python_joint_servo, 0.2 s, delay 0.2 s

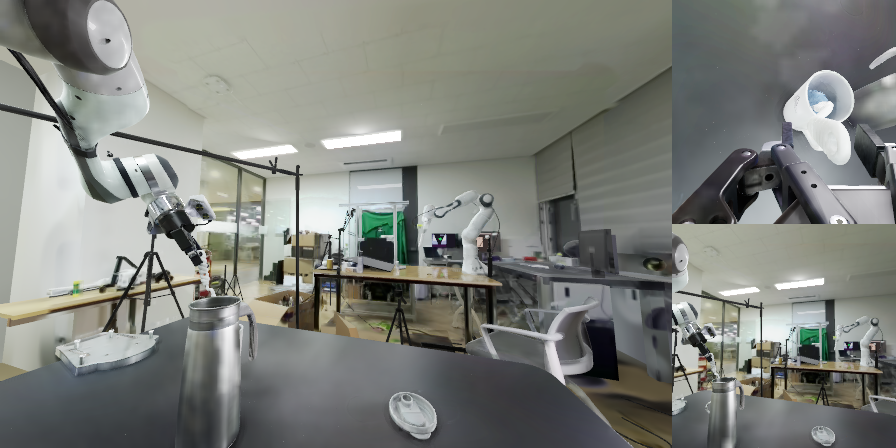R joints 27 42 21 -76 -44 91 -78, 580 327 276, 15 -60 -79, -74 -60 31, 47. Camera 189 -275 343, 90 42 8, 42 -91 1
arm.servo_j([0.478, 0.741, 0.361, -1.319, -0.774, 1.589, -1.369])
arm.gripper.move(0.047)

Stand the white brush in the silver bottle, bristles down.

arm.servo_j([0.469, 0.708, 0.353, -1.375, -0.776, 1.636, -1.336])
arm.gripper.move(0.000)
